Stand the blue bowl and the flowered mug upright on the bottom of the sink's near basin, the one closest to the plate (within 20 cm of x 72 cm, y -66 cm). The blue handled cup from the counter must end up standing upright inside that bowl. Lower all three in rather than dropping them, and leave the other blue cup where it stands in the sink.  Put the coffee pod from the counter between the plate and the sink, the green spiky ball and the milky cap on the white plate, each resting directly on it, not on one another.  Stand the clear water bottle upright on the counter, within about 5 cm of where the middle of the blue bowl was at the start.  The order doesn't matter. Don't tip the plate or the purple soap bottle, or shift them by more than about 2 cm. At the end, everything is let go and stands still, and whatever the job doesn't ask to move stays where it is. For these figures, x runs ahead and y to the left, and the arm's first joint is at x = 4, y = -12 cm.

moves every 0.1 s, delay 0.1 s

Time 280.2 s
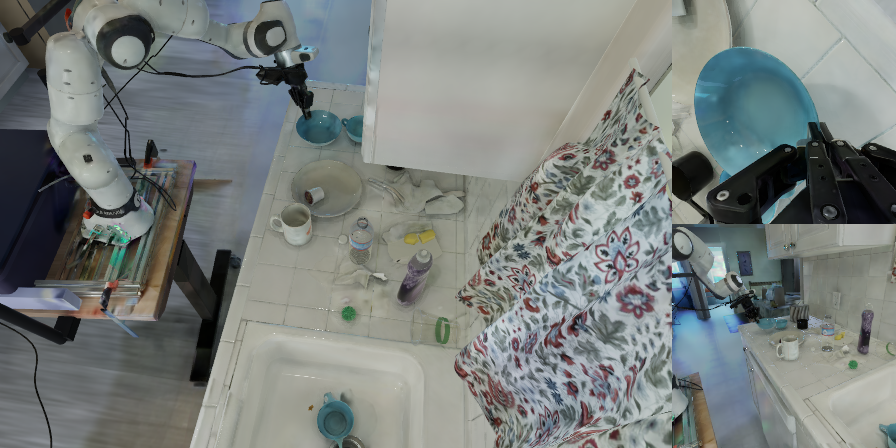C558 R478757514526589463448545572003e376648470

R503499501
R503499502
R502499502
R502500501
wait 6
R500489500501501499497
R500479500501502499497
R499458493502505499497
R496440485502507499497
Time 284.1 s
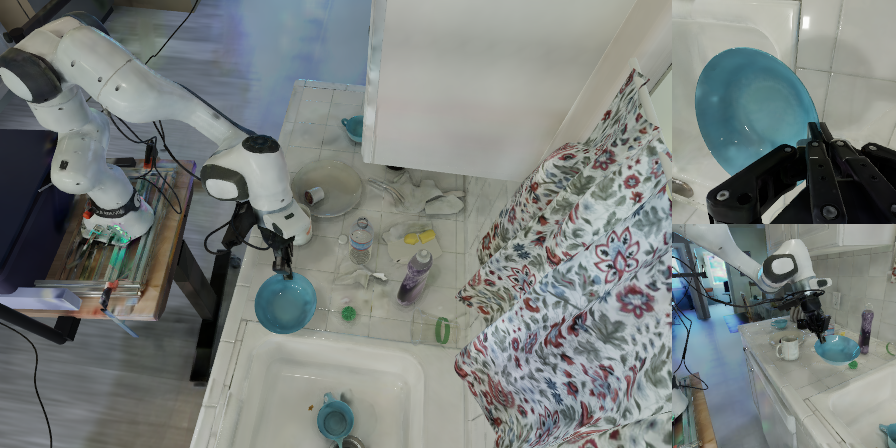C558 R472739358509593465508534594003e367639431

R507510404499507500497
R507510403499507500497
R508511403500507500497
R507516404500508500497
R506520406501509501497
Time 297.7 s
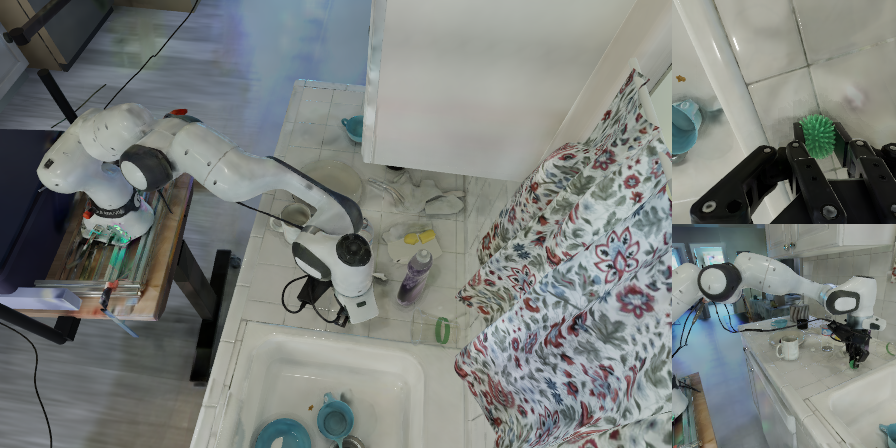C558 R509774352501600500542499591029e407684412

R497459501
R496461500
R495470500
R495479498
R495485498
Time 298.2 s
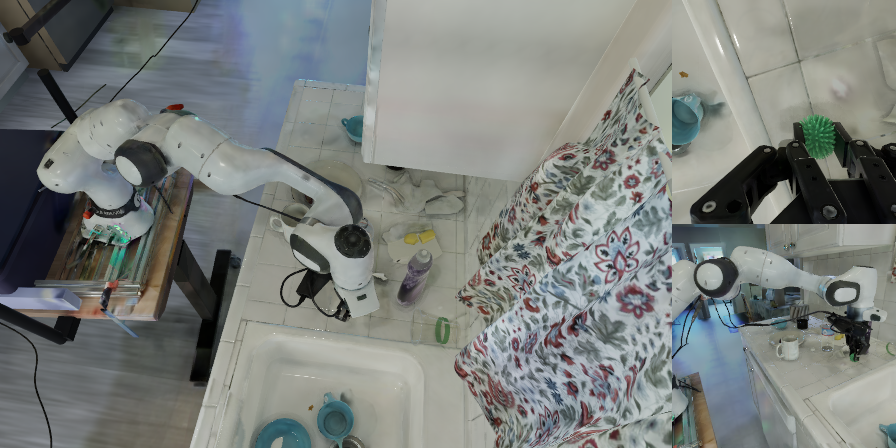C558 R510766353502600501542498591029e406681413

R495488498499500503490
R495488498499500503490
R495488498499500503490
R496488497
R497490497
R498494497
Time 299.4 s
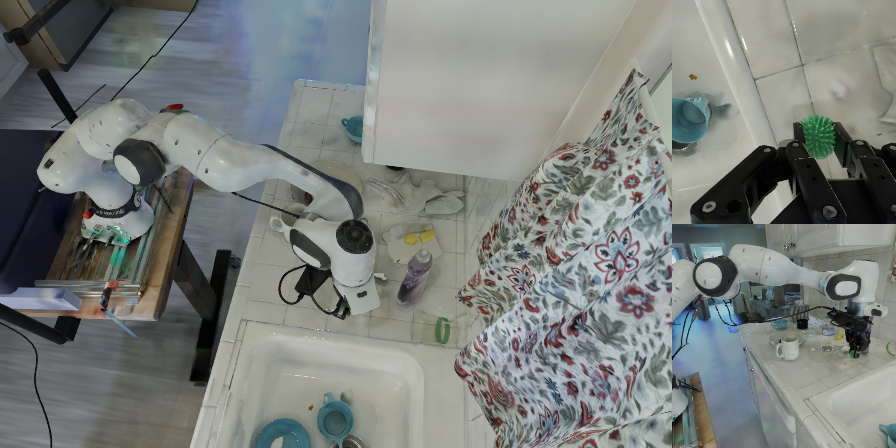C558 R508762352500600500541500591029e406681412

R501502500
R501502500
R501502500
hold
hold
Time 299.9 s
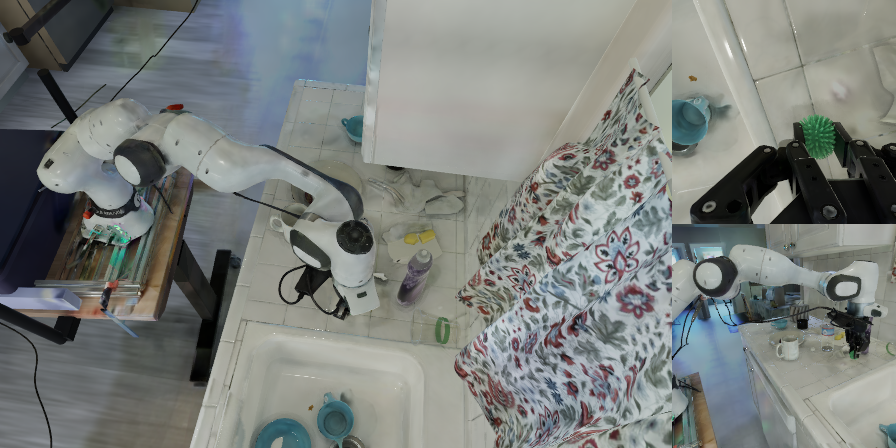C558 R508763352500600501542500591029e406680413

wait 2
R493499505500499499490
R484499510500497499490
R467497525500495499490
R451495539500492499490
R443490562501488500490
R438487581502486500490
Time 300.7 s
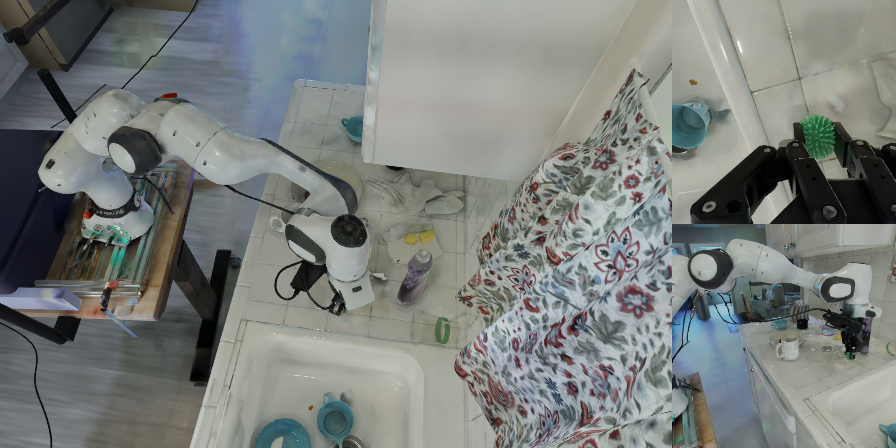C558 R504763356499600498539502592029e403673417

R445488597503484500490
R454489603502483499490
R470490604502483498490
R483490602502484498490
R494490598502486498490
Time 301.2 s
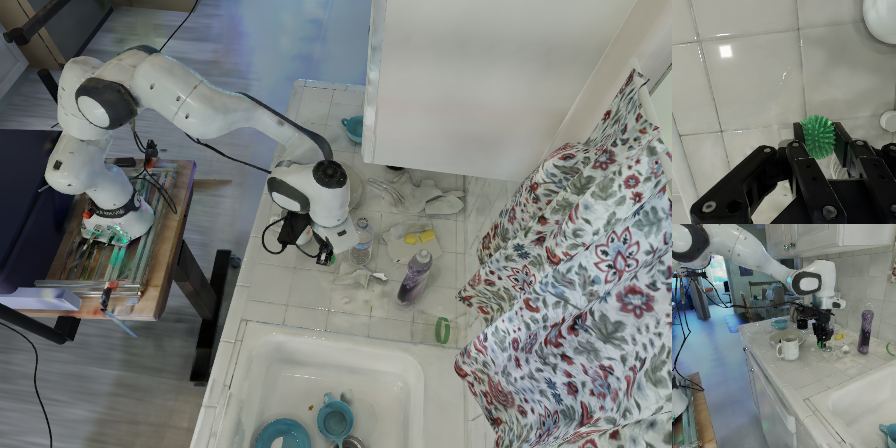C558 R495759389498600499522501597029e392654432

R502489593501488498490
R508490590501488497490
R510490588500488498490
R511493588500487498490
R514495587500486498490
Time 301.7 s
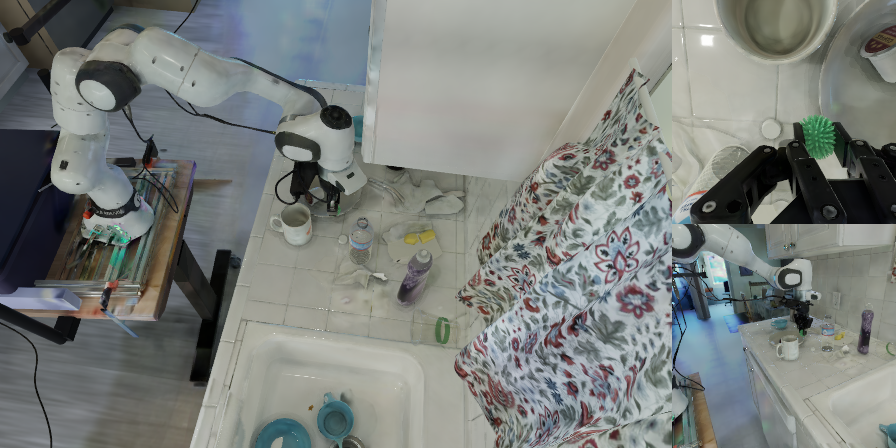C558 R499756425499600500506500600029e388650441

R513510572501488499490
R513525556500490499490
R509538530500494500490
R508545512500496499490
R506539502
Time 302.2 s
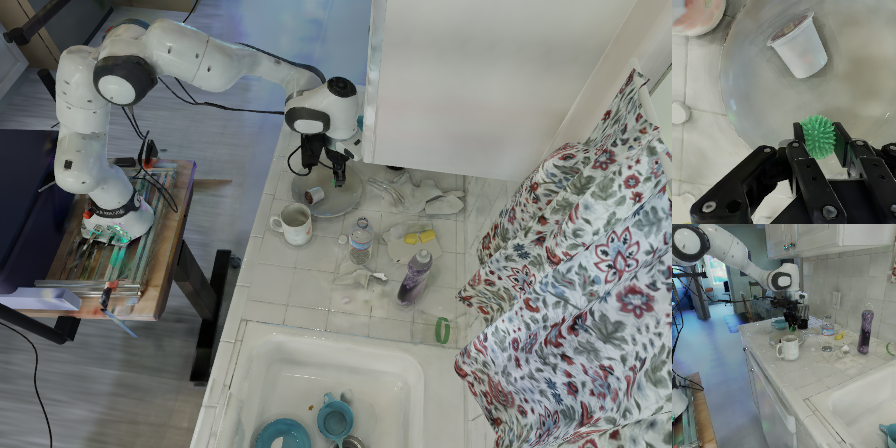C558 R502761449499600500492500600029e390653448

R505530500
R504520501
R503513501
R502507502502498498490
R502503502502498498490
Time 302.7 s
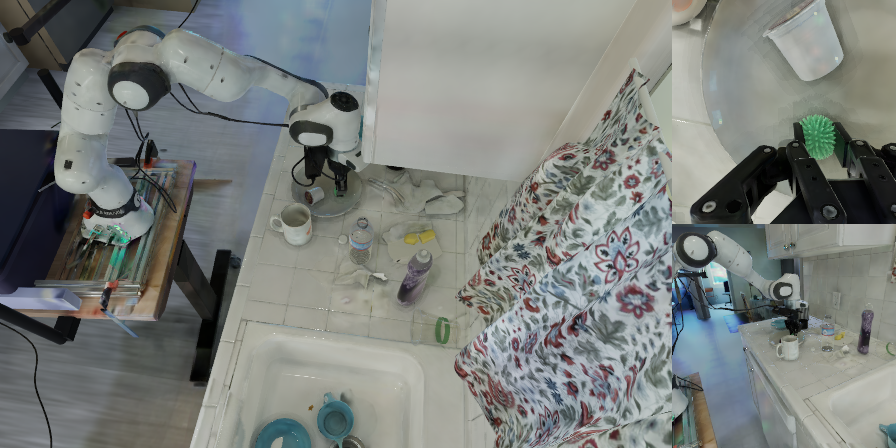C558 R503771449498600498492501600029e395657449

R501501502502498498490
R501501502502498498490
R501501502502498498525
R501501502502498498525
R500501502502498499525
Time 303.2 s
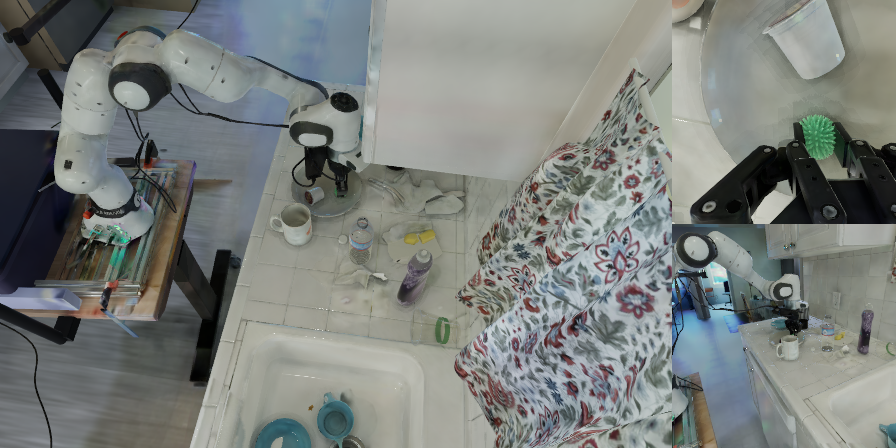C558 R504771449499600499492501600033e395657448

R498501502502499499518
R497501502501500500509
R497501502
R497500502
R498499501
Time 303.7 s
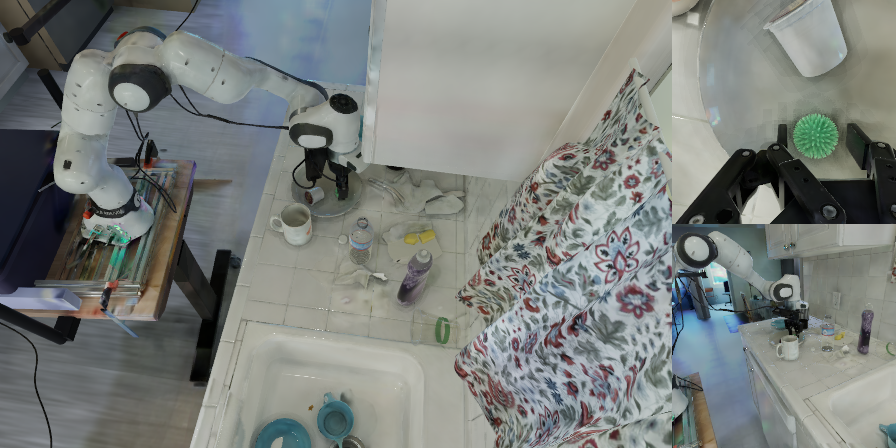C558 R504772449500600499491501600054e395657448

R498498501
R499498501
R499498501
R499498500
R499498500
R499498500
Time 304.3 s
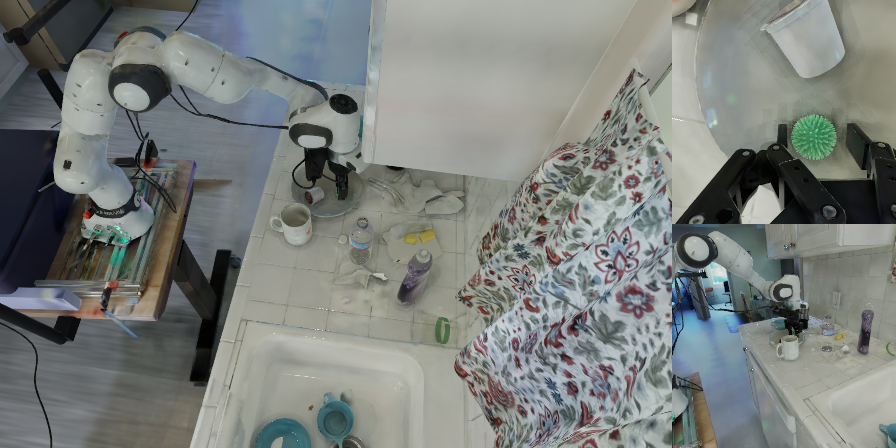C558 R504772450500600500491500600054e395657448

hold
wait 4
R499491500
R499482500
R502470513499499499500
R503463526498499498500
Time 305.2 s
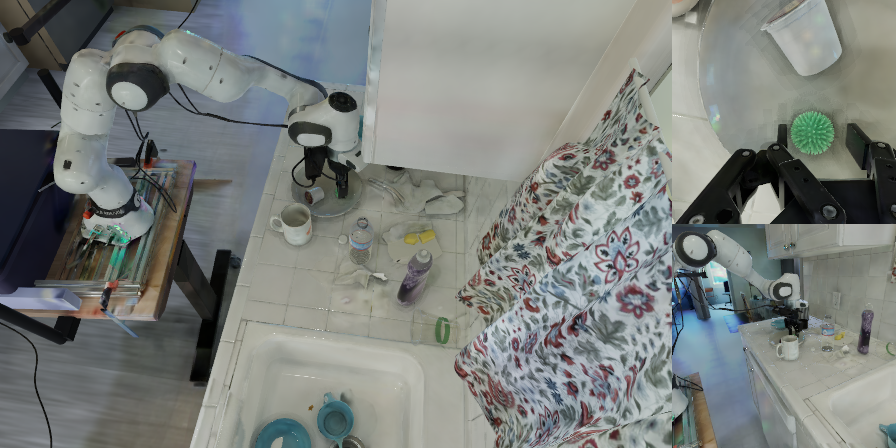C558 R504770450501600500491500600054e394656448

R505468550495499497495
R508476568493500496495
R512485578490501495493
R516491580489501495500
R521493579489501494494
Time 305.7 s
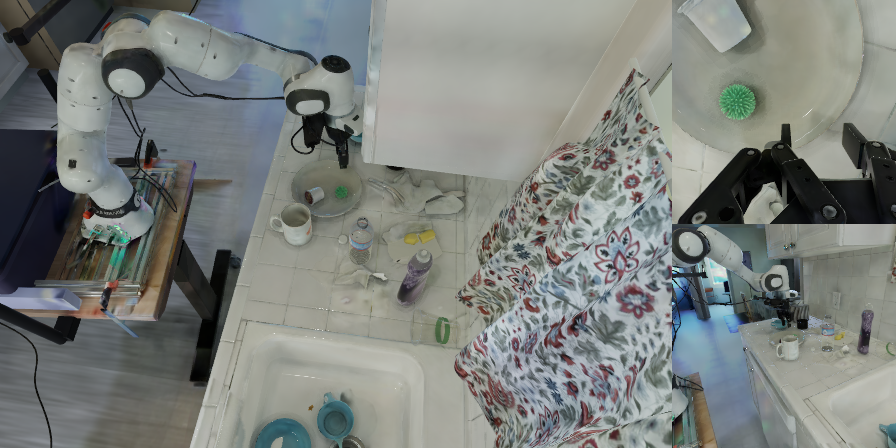C558 R505759473507600498488503599047e390653455

R525495576489502493500
R528497575488502493493
R529497575488502493500
R530498572488502493495
R530498568488503493500
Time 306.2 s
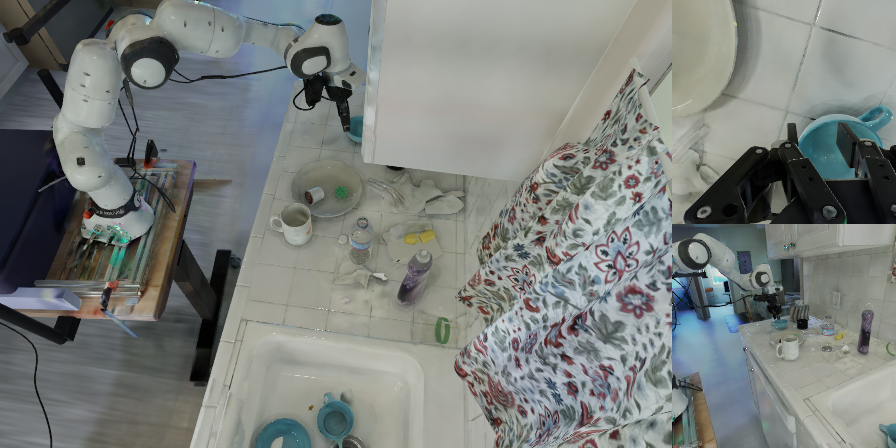C558 R509755505516598490487512598039e391659468

R529499554489503494500
R527500543491503495500
R524502527492503495500
R521502516493503496500
R517503506494503497500
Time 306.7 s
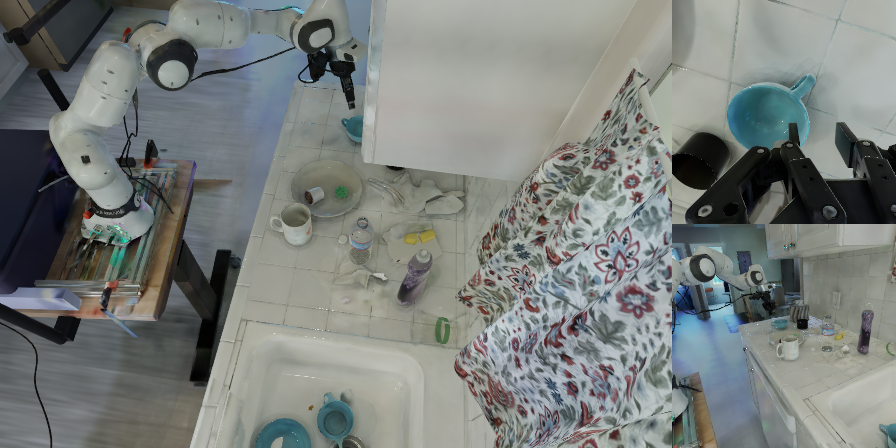C558 R514754525521596484488519597037e395671478

R513502501495503498500
R511502498495503498500
R509502496495503498500
R507503496495503499500
R506503496495503499500
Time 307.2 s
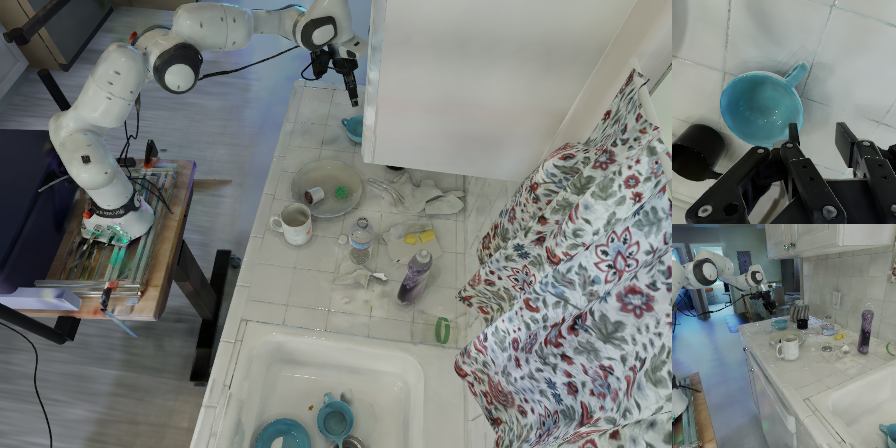C558 R516754527522596482489521597037e397675480

R507502499497502498500
R507499501
R505495502
R503494502
R501494501
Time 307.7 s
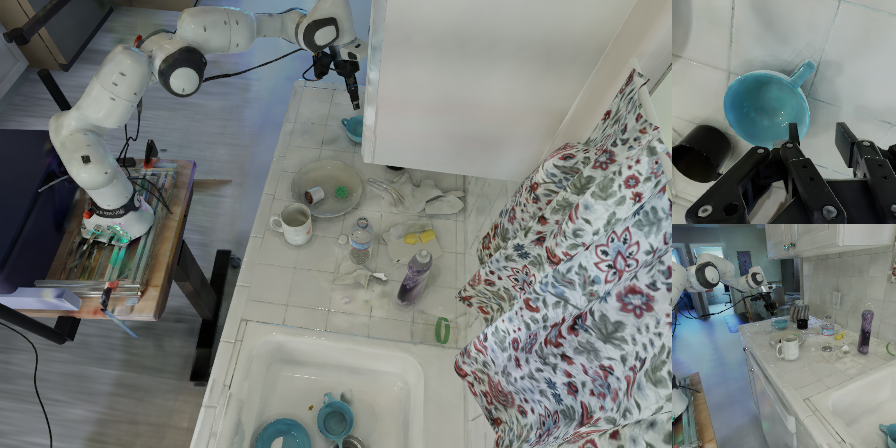C558 R517755526523595478491524597037e398678481

R499497500
hold
R498501499
R498501499
R498501499
R498501499
R498501499
R498501499
R498501499
R498500500
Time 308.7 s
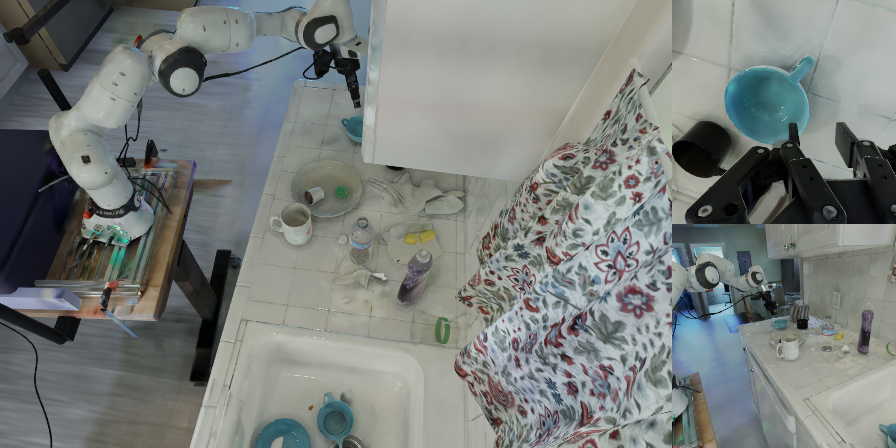C558 R518754526523595478491524597037e398679481

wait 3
R501508498
R504517496
R507527494
R512534494
R514533495
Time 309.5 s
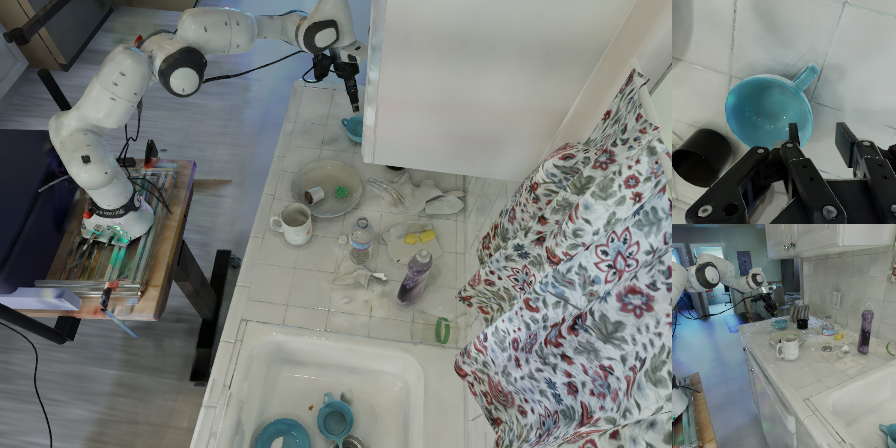C558 R517758524522595477491525596037e399679481

R515531497
R514523499
R512517501
R511511503
R510507504
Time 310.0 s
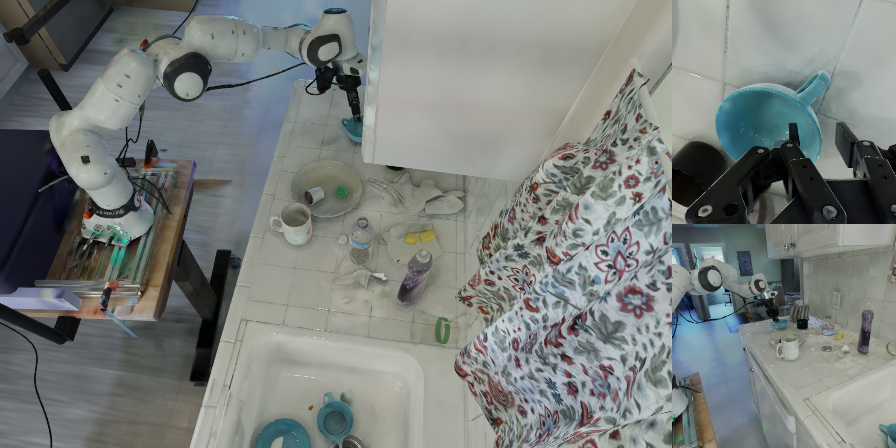C558 R519767522521595477491526596037e400682481

R510505504502499498463
R510504504502499498463
R510504504502499499466
R508504503501500499476
R507503503501500499485
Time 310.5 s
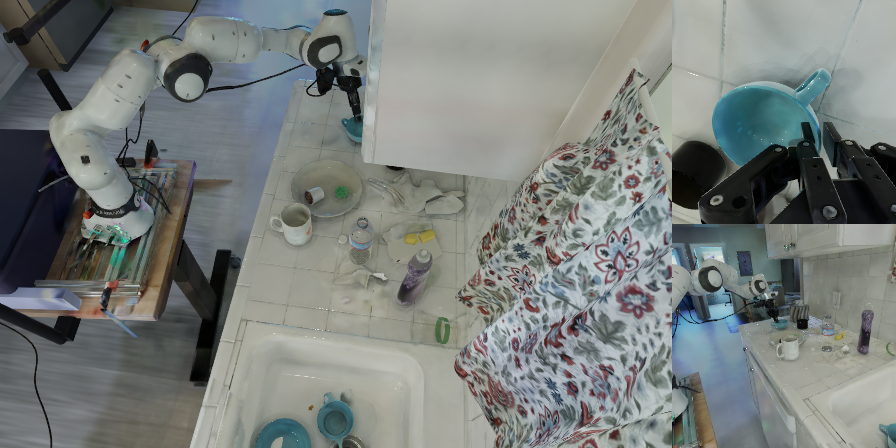C558 R520768522522595477491525596010e401683481

R505502504501500499494
R503502503
R502502503
R500502502
R499502501
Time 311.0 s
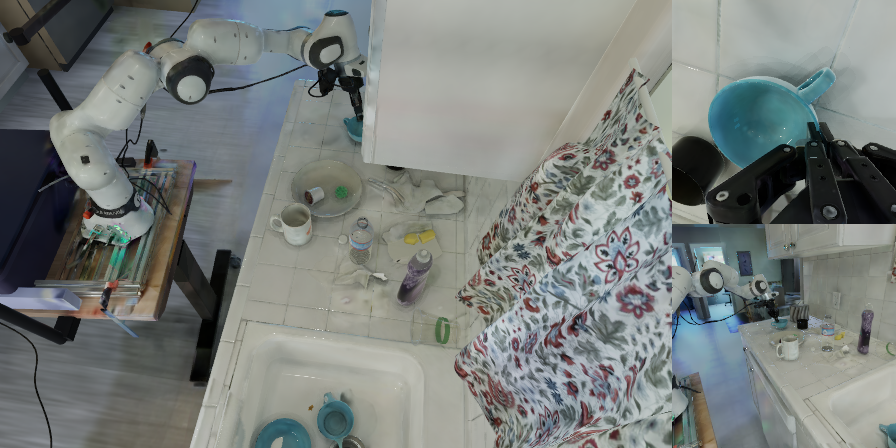C558 R521768523524595478491525596004e401685481

R498501500
R498501500
R498501500
R497493501
R495485503
R494473504
R492461505
R490460504
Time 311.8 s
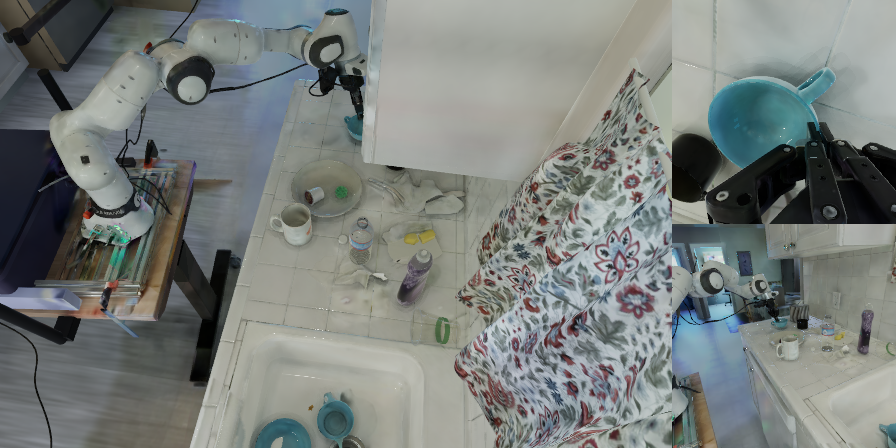C558 R522766524524595479492524597004e402685481

R487463502
R487473499499500503496
R488482497498500503496
R490487496498499503496
R490489496498499503496
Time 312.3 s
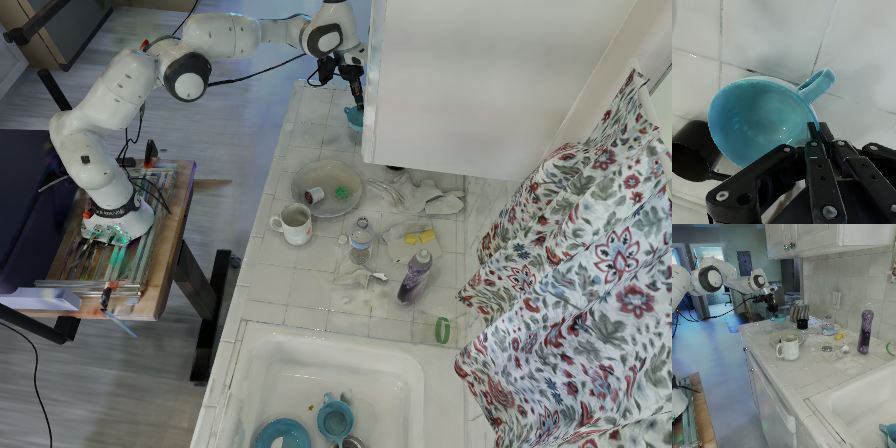C558 R522759526525595480492523597004e401683481

R491489496498499503496
R491489496498499503496
R492489497
R494491498
R496495499
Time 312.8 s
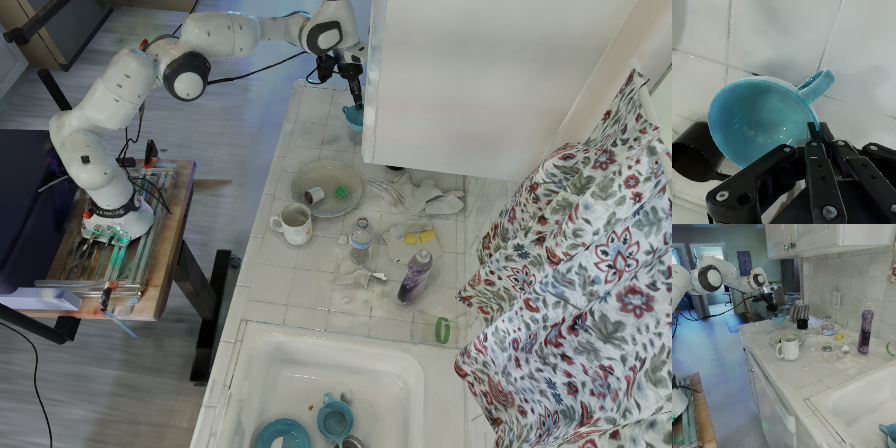C558 R520757525523595479491524597004e400682481

R498499499
R499502499
R499503499
R500503499
R500503499
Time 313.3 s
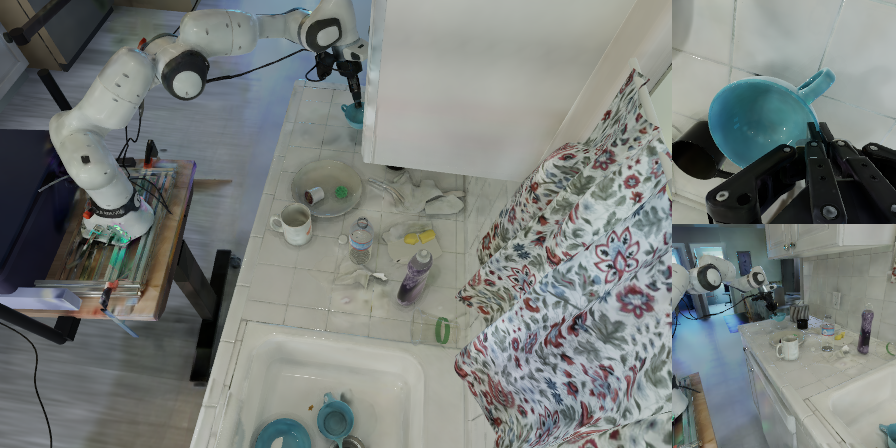C558 R519756525522595478490524597004e400681481

hold
hold
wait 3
R501489500
R501479499
R497462487500502500496
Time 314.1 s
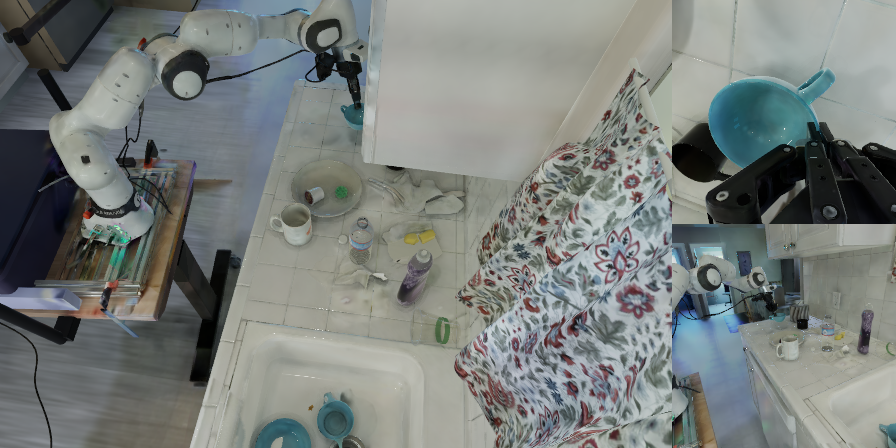C558 R519756525522595478491524597004e399680481

R492449475
R483449451499504502496
R474455430499504503496
R465471414499504504496
R460483407499504504496
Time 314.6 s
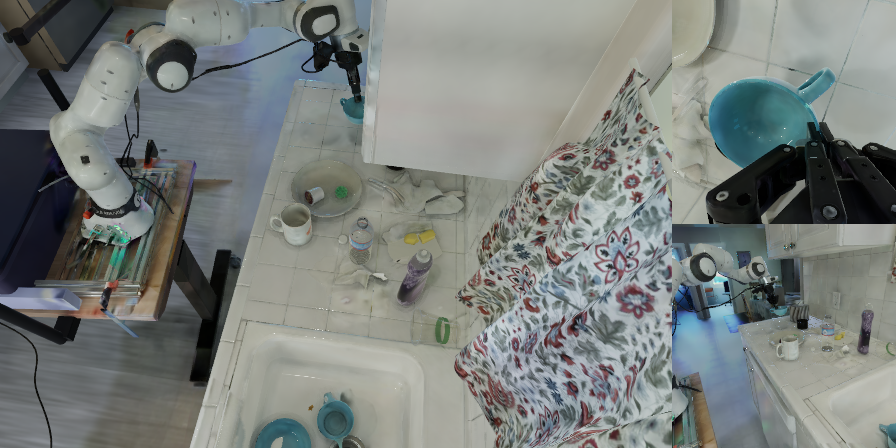C558 R517740513521595478494524597004e395669475

R458493407500503503496
R457499408
R458501410500501501496
R459500411500501500496
R461499412500502500496
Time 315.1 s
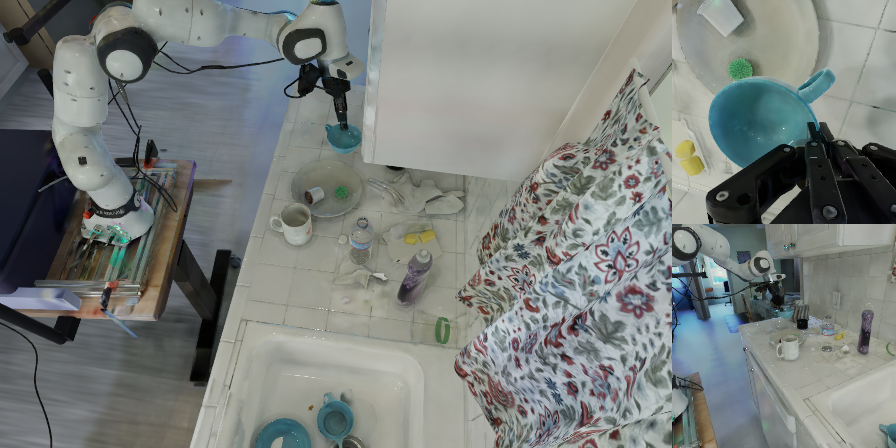C558 R505738479515596476499524597004e383650461

R465497412
R469496412500501499496
R473495411500501499496
R478495411499502499496
R482495411
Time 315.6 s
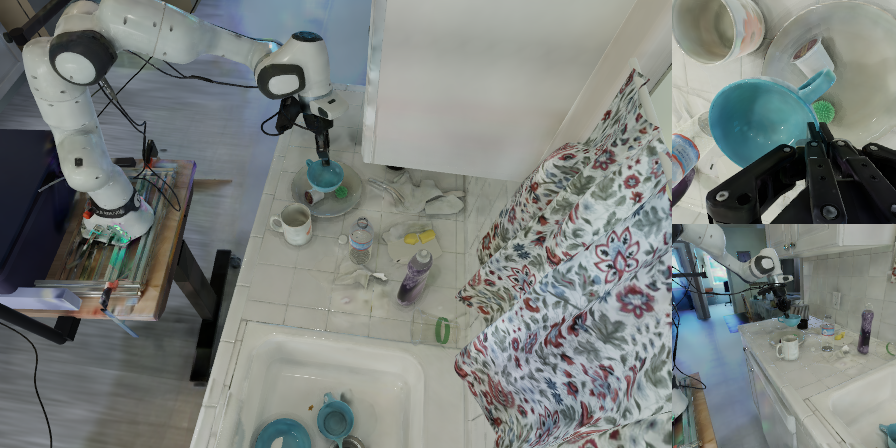C558 R493738445511596476502524597004e371640449

R487494410499501498496
R490494410499501498496
R493494409499502498496
R495494409498502498496
R497494409499502499496
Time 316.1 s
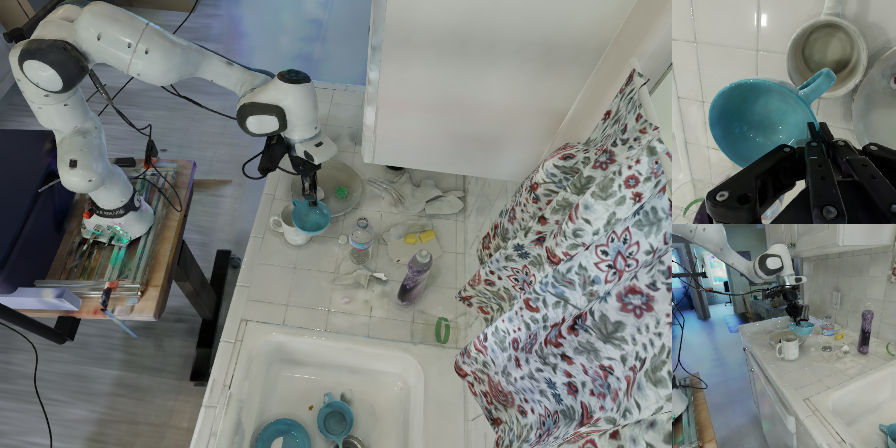C558 R485739411509596475505525597004e366638441

R498494410499502499496
R501494409499502499496
R504495407499503499496
R508495405498503499496
R511496403497503499496
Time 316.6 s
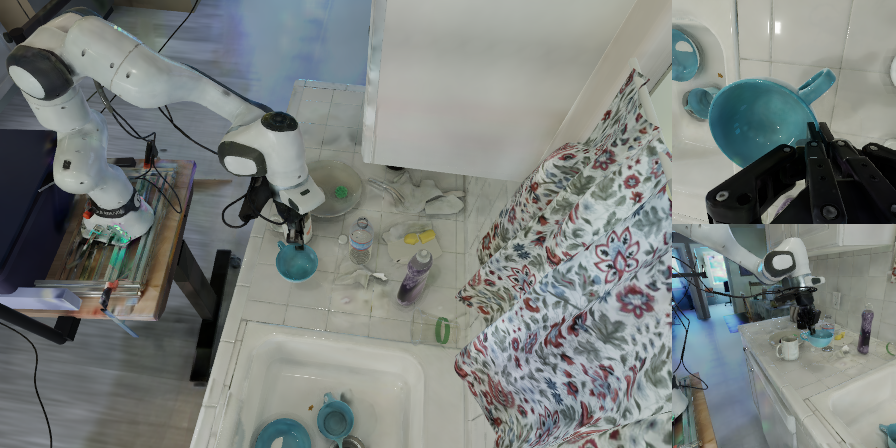C558 R477738378506597475508524597004e367638435

R512496402497502499496
R512496401497502500496
R512496399497502500496
R512496398496502501496
R510497398496503502496
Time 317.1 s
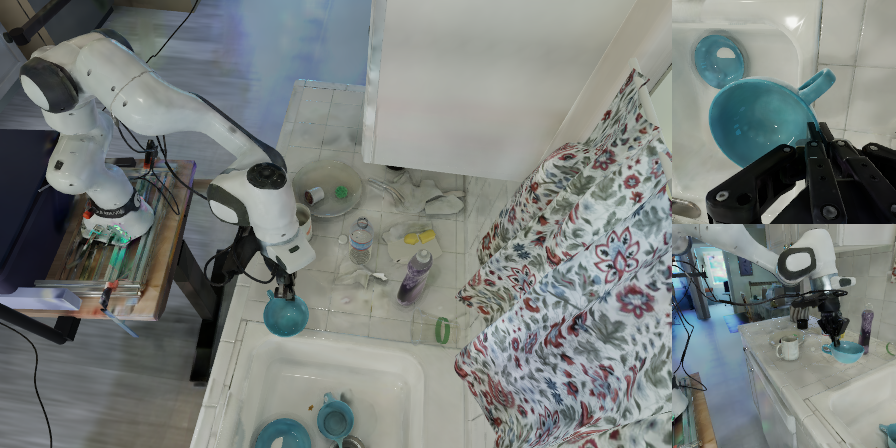C558 R474738344506597475512524596004e376644427

R509498399497503503496
R509503400498503503496
R510508401498502503496
R511524407498502503496
R512539412498502503496
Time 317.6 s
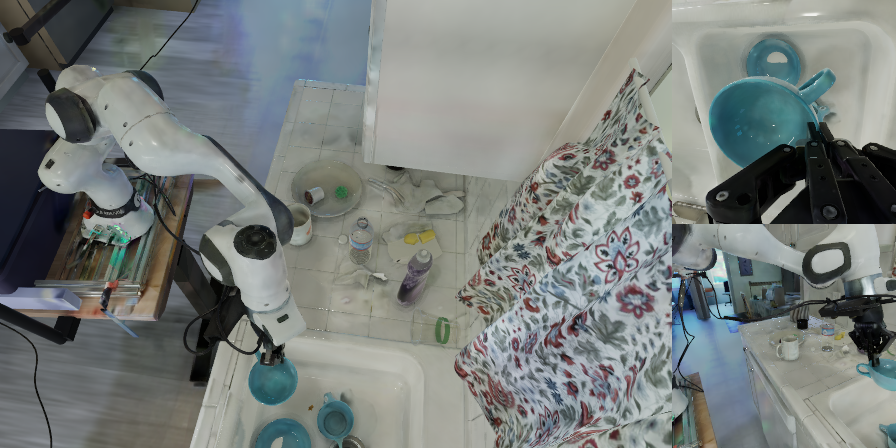C558 R470738309502596473517527595004e388656414

R514560429498502503496
R515576443498502503496
R517587464498502502496
R519591477498502501496
R520587485497501500496
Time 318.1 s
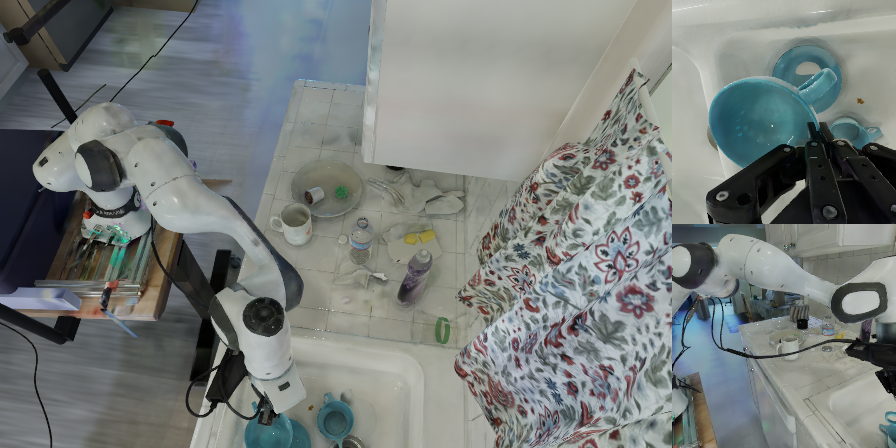C558 R467762289496596473519528594004e396676399

R519582488497501498496
R518566489497501497496
R516553489497501497496
R515535489498501497496
R515523490498501496496
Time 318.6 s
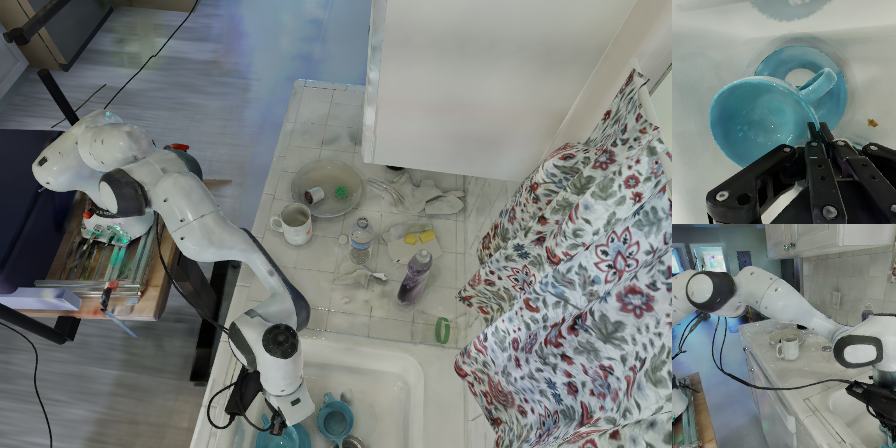C558 R468791288494596472519529594004e401691395

R516512491498501496496
R515505491498501496496
R514502492498501496496
R514502493498501496496
R513503494499501497496
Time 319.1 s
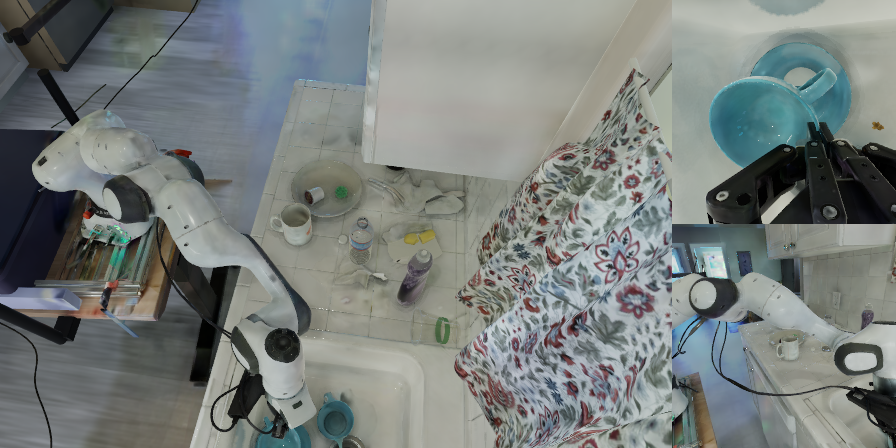C558 R469794287494596471519529594004e401695394

R512503494499502497496
R511503494499501497496
R509502495
R506500497
R504498498
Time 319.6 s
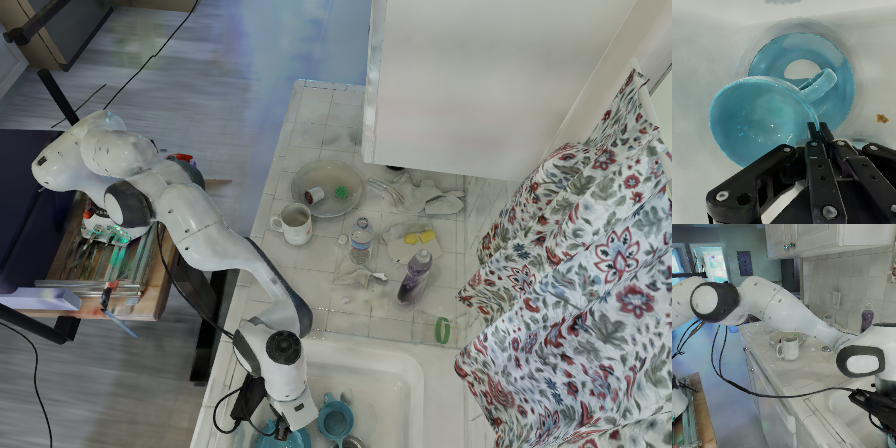C558 R471795286496596471521529593004e401698393

R502498500
R500498501
hold
R498500501
R498500501
R498500501
R498500501
R498500501
R498500501
R499500502
R499500502
R499508502
R498516502
R499530501
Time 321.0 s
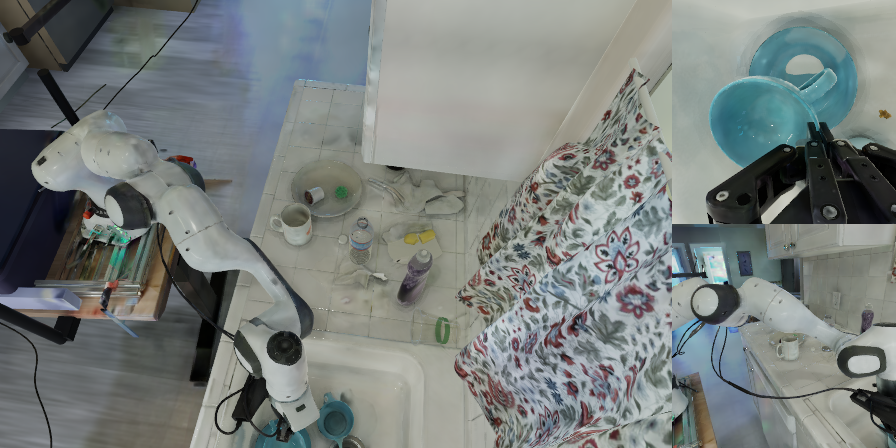C558 R472796286497595470521530593004e401699393

R499541500
R500544498
R502542497
R505533495
R507525494
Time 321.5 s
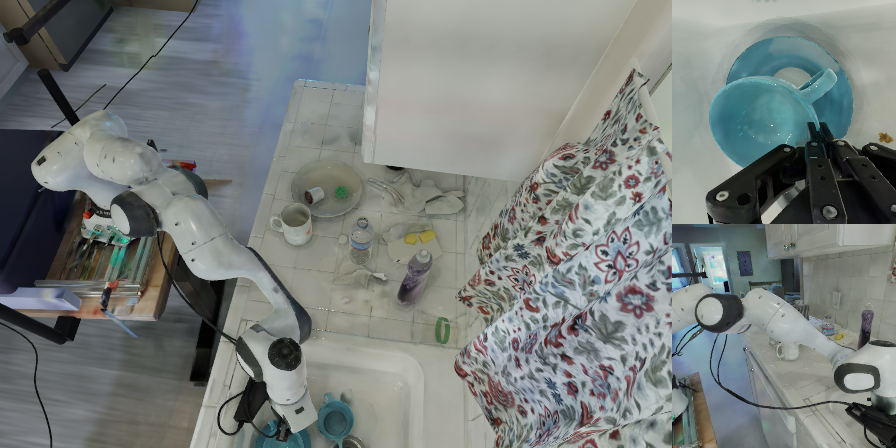C558 R470809287496596471520529594004e401705392

R508518494
R508514494
R508512494
R507510495
R507507495
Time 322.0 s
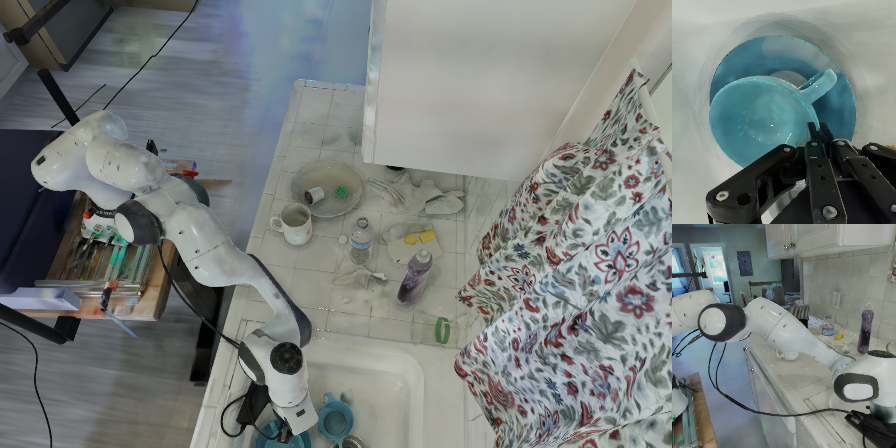C558 R470816287496596471521529593004e401711391

R506504495
R506502496
R506501496
R506501496499500499514
R506501496499500499513
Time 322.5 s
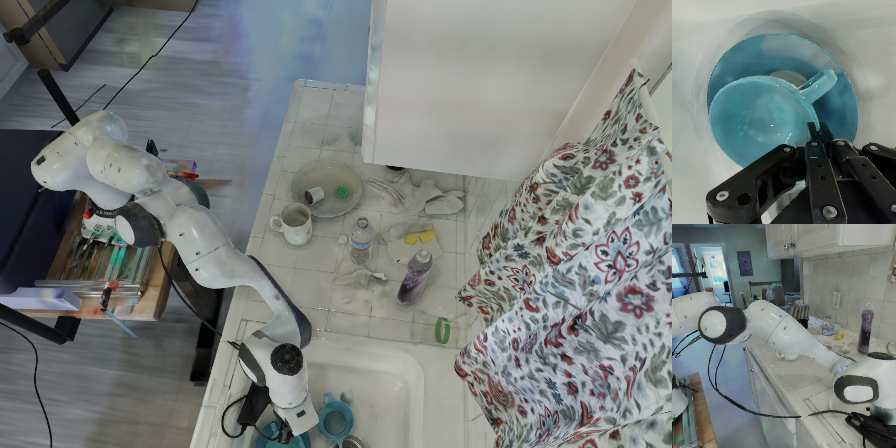C558 R471817287496596471521529593005e401713390

R505502497499500499512
R503503498
R501502500
hold
hold
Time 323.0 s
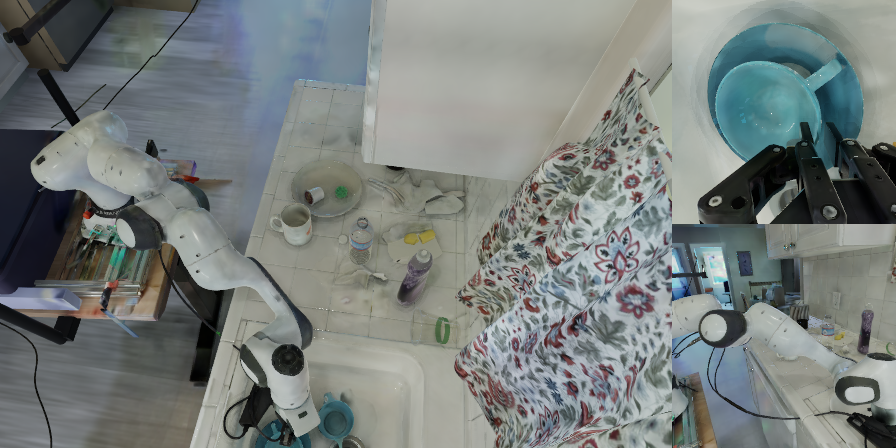C558 R472817286497595470521530593017e401714390

hold
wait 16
R499491504
R499482507
R501463510
R501447512501500499500
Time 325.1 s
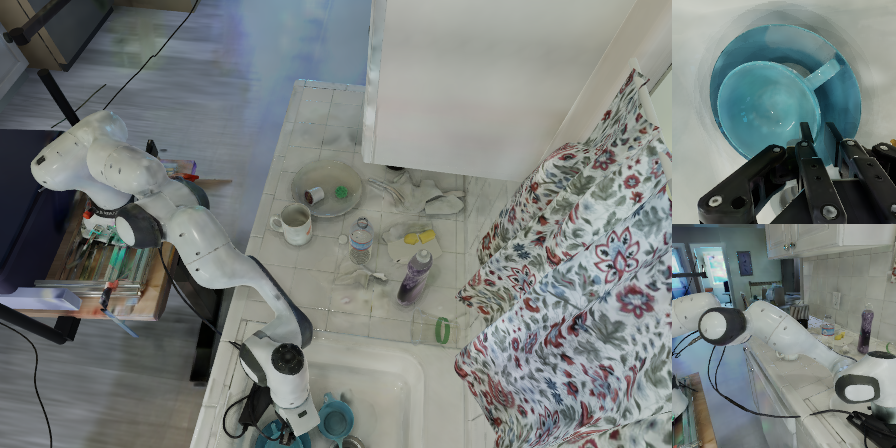C558 R472815286497595470521530593017e401711390

R500429511501499496505
R498418511503499495505
R497413517504498493509
R498413525504497492500
R502419540505497492508
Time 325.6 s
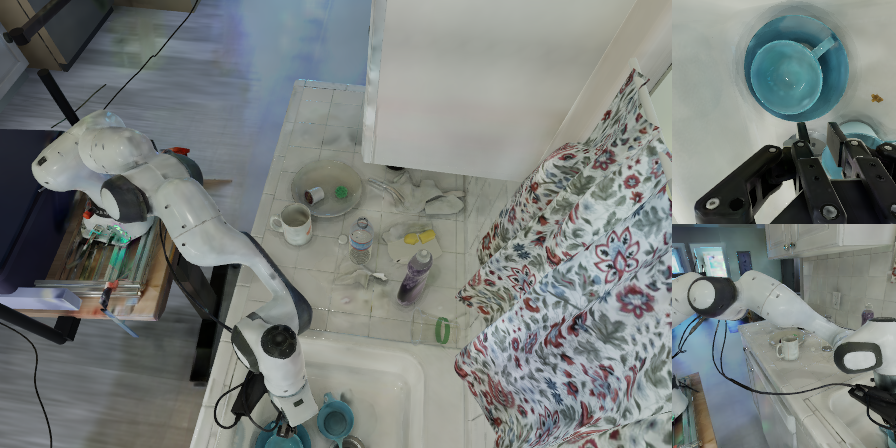C558 R475788288504595470525528593024e400691395

R507425552506496491500
R512435564506496491507
R514442571505496491500
R515451576504497491506
R517457578504498491500
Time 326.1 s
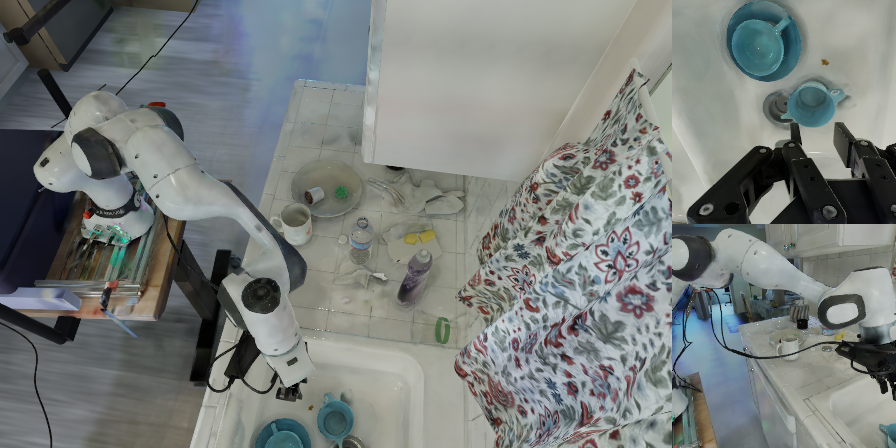C558 R481761306515596476525520595034e394667406

R518461579503499491506
R519463578502499490500
R520463576502500490507
R520462574501500490500
R520461572501500491507
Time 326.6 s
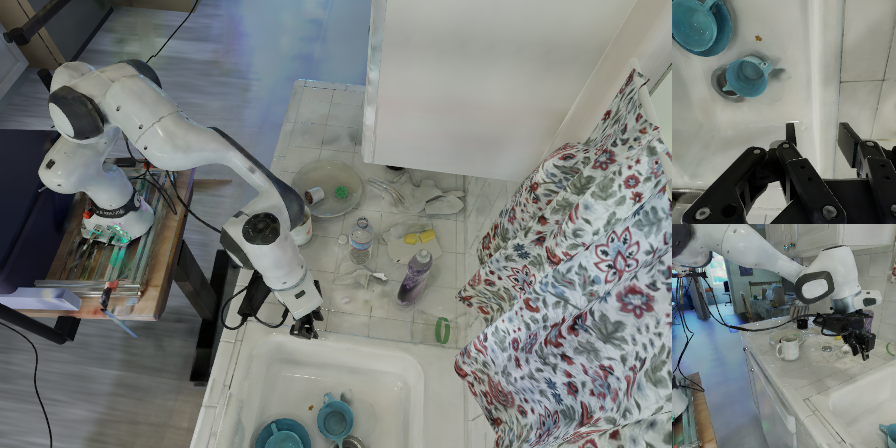C558 R490747337526595482524512596043e385652420

R520460570501500491500
R521459568500500491507
R521459567499500491500
R522459566499501491506
R523459566499501491500
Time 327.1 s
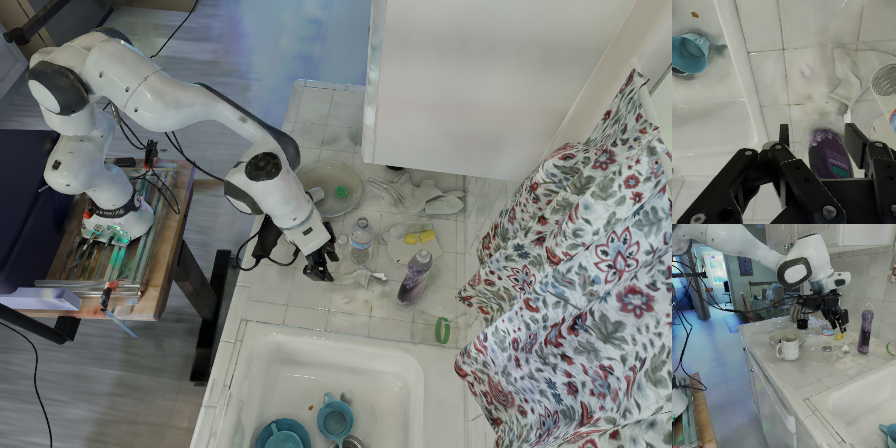C558 R499734367536592487524504597052e376643430

R523461561499501491506
R522462556499501491500
R519468543499501492505
R516473531498501493500
R512480516498501495500
